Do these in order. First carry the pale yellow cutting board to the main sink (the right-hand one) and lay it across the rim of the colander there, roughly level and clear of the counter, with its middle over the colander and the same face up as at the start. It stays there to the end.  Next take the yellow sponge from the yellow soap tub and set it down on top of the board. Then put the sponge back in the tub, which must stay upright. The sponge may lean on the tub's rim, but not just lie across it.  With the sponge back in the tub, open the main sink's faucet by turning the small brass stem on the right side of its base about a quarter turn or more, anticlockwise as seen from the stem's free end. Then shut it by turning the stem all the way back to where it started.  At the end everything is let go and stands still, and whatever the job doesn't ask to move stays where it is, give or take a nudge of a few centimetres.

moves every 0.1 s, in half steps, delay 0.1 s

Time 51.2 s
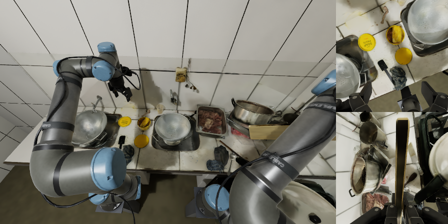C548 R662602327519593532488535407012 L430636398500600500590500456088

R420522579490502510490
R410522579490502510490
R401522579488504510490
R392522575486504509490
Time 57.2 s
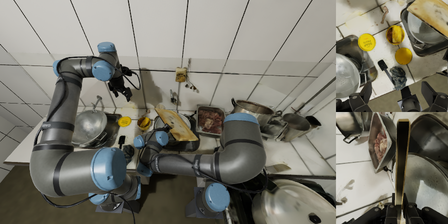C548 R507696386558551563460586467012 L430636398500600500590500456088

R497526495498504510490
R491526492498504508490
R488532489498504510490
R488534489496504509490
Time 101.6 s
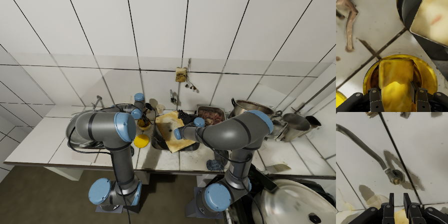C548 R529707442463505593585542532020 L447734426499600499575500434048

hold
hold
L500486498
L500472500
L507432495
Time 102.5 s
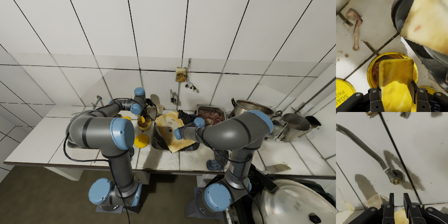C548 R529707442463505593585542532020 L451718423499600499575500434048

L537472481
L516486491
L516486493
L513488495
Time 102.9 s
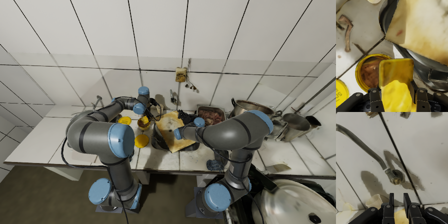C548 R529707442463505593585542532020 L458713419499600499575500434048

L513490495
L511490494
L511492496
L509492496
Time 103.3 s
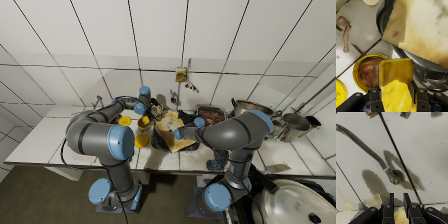C548 R529707442463505593585542532020 L460712418499600500575500434048

L509492498
L509492498
L509494498
L507494497
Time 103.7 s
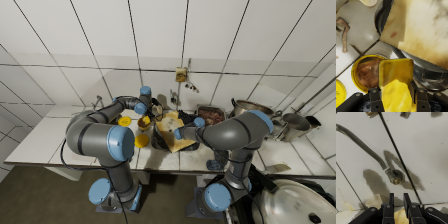C548 R529707442463505593585542532020 L462711417499600499575500434048

L507492497
L507494497
L506494499
L504494499
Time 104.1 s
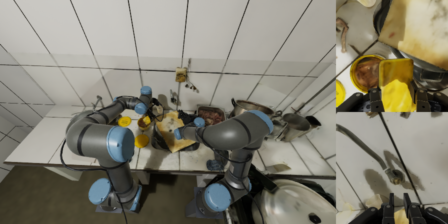C548 R529707442463505593585542532020 L463710416499600499575500434048

L504494499
L507494497
L507496497
L506494499
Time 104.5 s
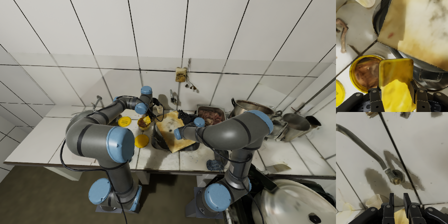C548 R529707442463505593585542532020 L463710416499600500575500434047

L504494499
L506494499
L505494497
L504496499
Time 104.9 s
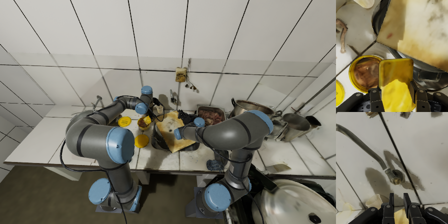C548 R529707442463505593585542532020 L464709416499600500575500434047

L502496500
hold
hold
L466526525
L396576566
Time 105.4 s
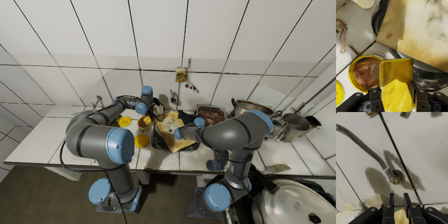C548 R529707442463505593585542532020 L464709416499600500575500434047

L363598577
L409566544
L471522510
hold
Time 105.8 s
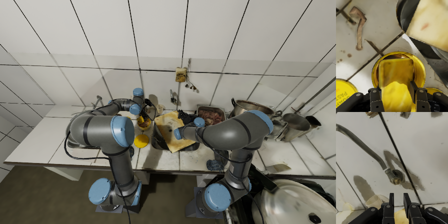C548 R529707442463505593585542532020 L447722426500600500575500434047

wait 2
L500510500
L500518500
L500524500
L500522500
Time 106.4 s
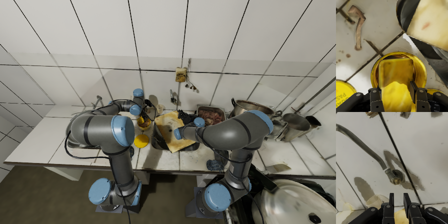C548 R529707442463505593585542532020 L447723426500600500575500434047

L500520500
L500518500
L500516500
L500514500
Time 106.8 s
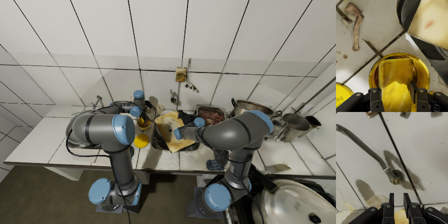C548 R529707442463505593585542532020 L447727426500600500575500434047

L500514498
L500512498
L500512500
L500510500
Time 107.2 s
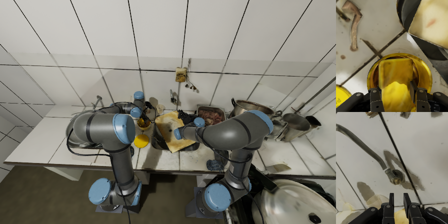C548 R529707442463505593585542532020 L447729426500600500575500434047

L500510500
L500508498
L500508500
L500508500
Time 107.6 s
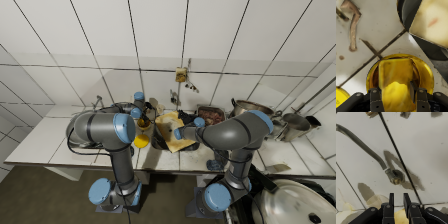C548 R529707442463505593585542532020 L447731426500600500575500434047

L500508500
L500506500
L500506500
L500506500
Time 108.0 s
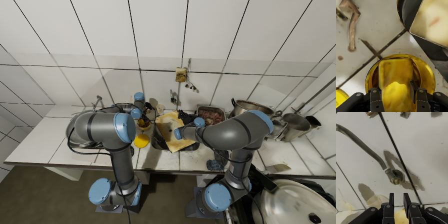C548 R529707442463505593585542532020 L447732426500600500575500434047

L500506500
L500508498
L500508498
L500508500
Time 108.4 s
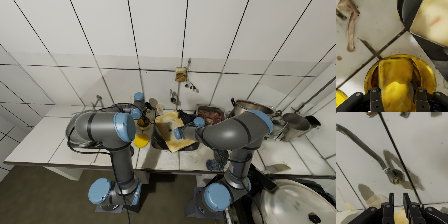C548 R529707442463505593585542532020 L447733426500600500575500434047

L500506500
hold
hold
hold
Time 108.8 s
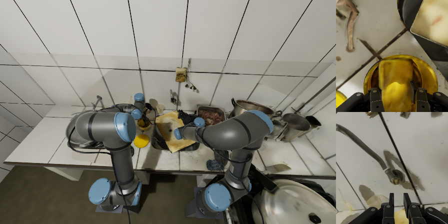C548 R529707442463505593585542532020 L447734426500600500575500434047

hold
L500500500500500500520
L500500500500500500520
L500500500500500500520
L500500500500500500514
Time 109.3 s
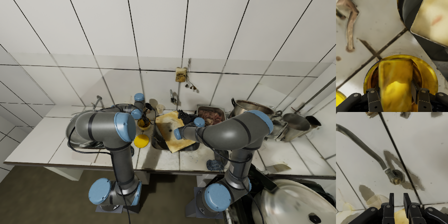C548 R529707442463505593585542532020 L447734426500600500575500434052

hold
hold
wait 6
L500486500
L500470500
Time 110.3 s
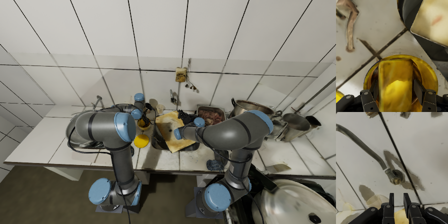C548 R529707442463505593585542532020 L447734426500600500575500434066

L498430498
L497404497
L486392479
L475400462
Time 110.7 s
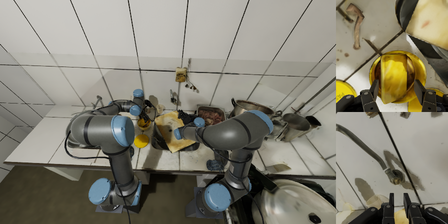C548 R529707442463505593585542532020 L446721425500600499575500434066

L467406446
L463412441
L476446460
L489476483
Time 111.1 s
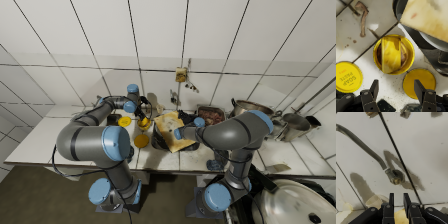C548 R529707442463505593585542532020 L441707417500600500575500434066

hold
hold
R499500504498498502500
R493502513494496509500
R484504525488492518500
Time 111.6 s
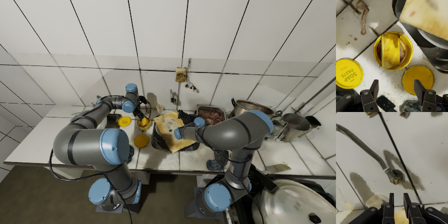C548 R529707443462506592584543532020 L440704415500600500575500434066

R476506536480488528500
R474508544472484535500
R476508546465482542500
R480508547459480547500
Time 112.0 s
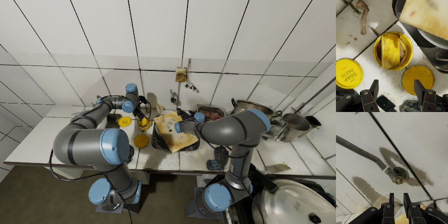C548 R525708449453510588572562531020 L440704415500600500575500434066

R484504546455480550500
R489504543451482549500
R494500538449484548500
R502498531449484546500
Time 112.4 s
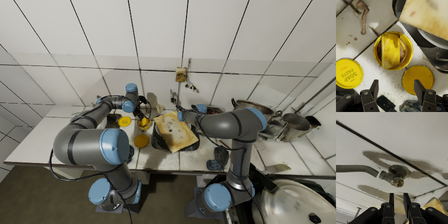C548 R522709457439518577546588516020 L440704415500600500575500434066

R510494522452486543500
R513494517455488537500
R512492511461490530500
R511494506470492524500
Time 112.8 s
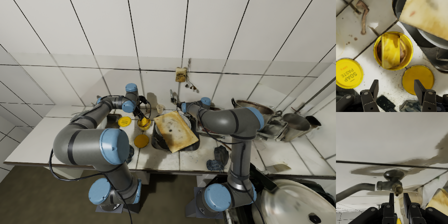C548 R523708461428521566523597493020 L440704415500600500575500434066

R507494504483494515500
R504498501492498507500
hold
hold
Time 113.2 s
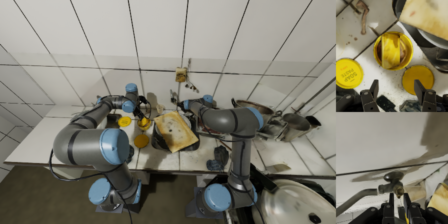C548 R525707462423522560512597480020 L440704415500600500575500434066

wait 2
R493500505
R481502510
R477504513
R486506507
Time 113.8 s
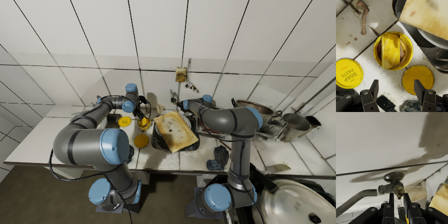C548 R524707463423522561512597480020 L440704415500600500575500434066

R495504503
hold
hold
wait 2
R500502500500500500487
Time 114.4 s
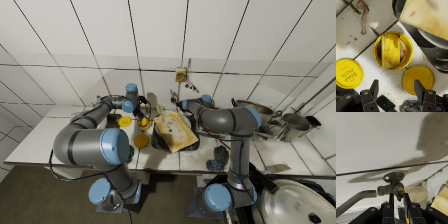C548 R522708464423522561512597480020 L440704415500600500575500434066

R502502498500500500487
R502500498500500500488
hold
hold
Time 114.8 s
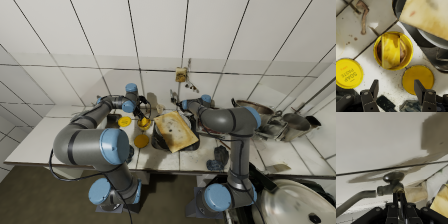C548 R522708464423522561512597480008 L440704415500600500575500434066

hold
R502500498525494481500
R502500500551486462500
R502498500569482447500
R502498500568482449500
R502498500568482449500
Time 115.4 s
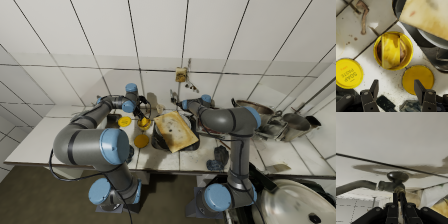C548 R522707464423521561535593512008 L440704415500600500575500434066

R502498500569482447500
R502498500569482447500
R502498500568484449500
R502498500570484449500
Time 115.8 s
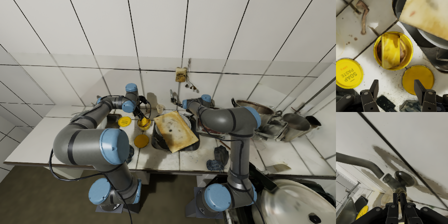C548 R522707464423520560556567549008 L440704415500600500575500434066

R502498500570482448500
R502498500570482448500
R502498500568482449500
R502498500568484449500
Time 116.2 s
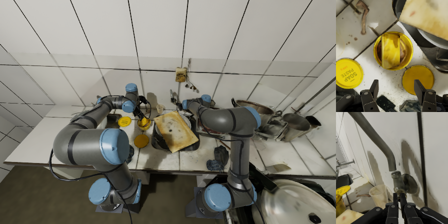C548 R522707463422518560562512577008 L440704415500600500575500434066

R502498502568484449500
R502498502544490466500
R502498502519496486500
R502498502
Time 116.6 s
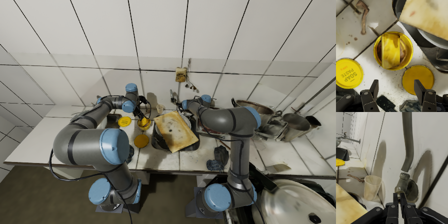C548 R521707463421518559552469579008 L440704415500600500575500434066

R502498502
R502498502
R502498502
R502498502
R502498502
R503498503475508519500
R503498505451514537500
R503498505434518549500
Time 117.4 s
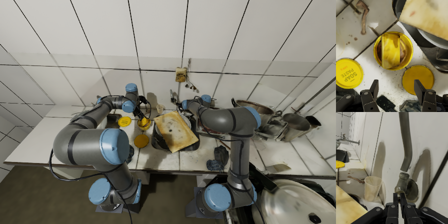C548 R521707463421518559553472580008 L440704415500600500575500434066

R503498505436518550500
R503500503436518550500
R503500503436518550500
R503500503434518549500
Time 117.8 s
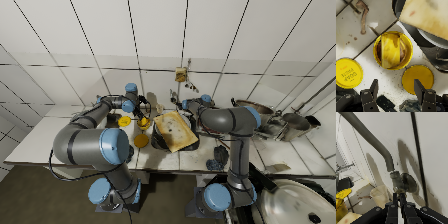C548 R522707464422519560563531571008 L440704415500600500575500434066

R503502503434518549500
R502502502434518549500
R502502502434518549500
R502502500434518549500
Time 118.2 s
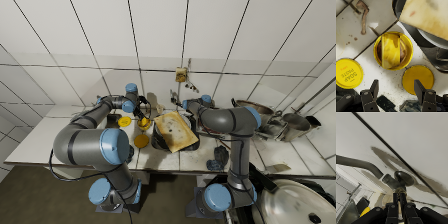C548 R522707464423520561552575542008 L440704415500600500575500434066

R502502500434518549500
R502502500434518549500
R500502500434518549500
R500502500434516549500
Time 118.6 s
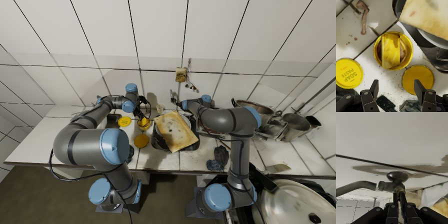C548 R522708464423521561526597500008 L440704415500600500575500434066

R500502498434516549500
R500502498459510530500
R500500500483504513500
hold
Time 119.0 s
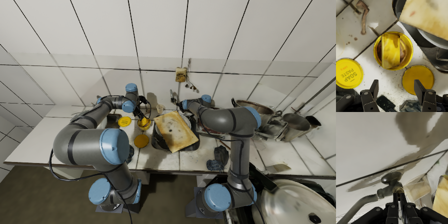C548 R522708464423522560500594466008 L440704415500600500575500434066

hold
hold
hold
R500500500500500500519
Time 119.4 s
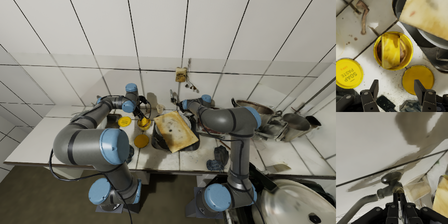C548 R522708464423522560500594465008 L440704415500600500575500434066

R500500500500500500519
R500500500500500500518
R500500500500500500505
hold
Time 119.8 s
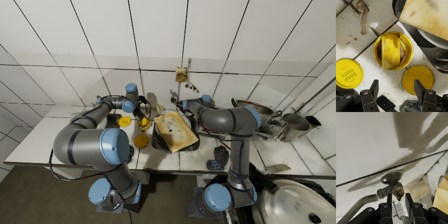C548 R522708464423522560500594465027 L440704415500600500575500434066

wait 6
R510492492
R517486485
R532464464
R541448450
R546428430
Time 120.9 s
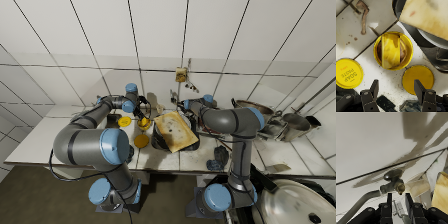C548 R525706461423522560500594465027 L440704415500600500575500434066

R543424423
R526448446
R511478478
hold
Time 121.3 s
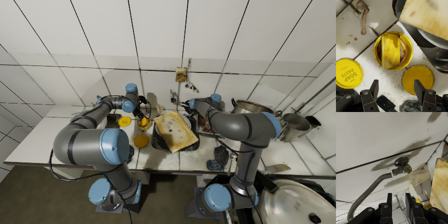C548 R532693449423522560500594465027 L440704415500600500575500434066

hold
hold
hold
hold
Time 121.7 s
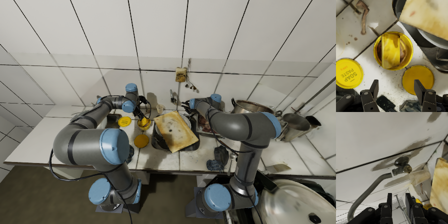C548 R532693449423522560500594466027 L440704415500600500575500434066

hold
hold
hold
hold
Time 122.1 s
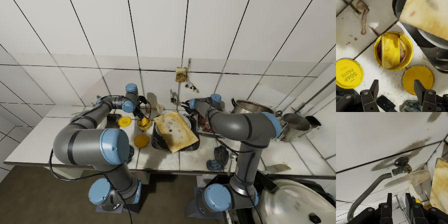C548 R532693449423522560500594465027 L440704415500600500575500434066

hold
hold
hold
hold
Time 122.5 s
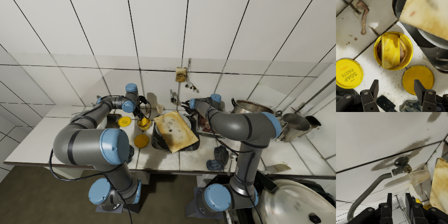C548 R532693449423522560500594465027 L440704415500600500575500434066

done
